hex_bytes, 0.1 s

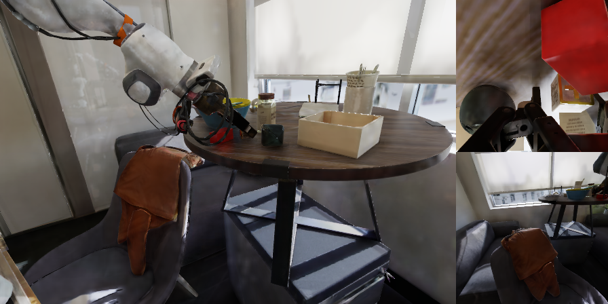R 48 166 577, 71 68 18, -26 1 97, 48. Camera 186, -2 36 93, 100 5 0

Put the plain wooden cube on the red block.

80080080080080080075A
